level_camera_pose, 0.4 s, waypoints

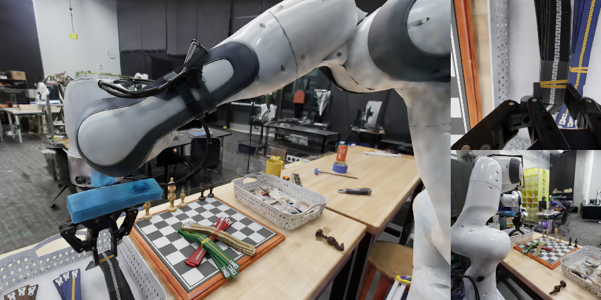R -226 330 380, 1 100 -1, -73 0 -68, 27. Camera 443, 1 24 97, 100 -6 0
R443582345501600499427500432027

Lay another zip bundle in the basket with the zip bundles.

R440602347499600500425499434000
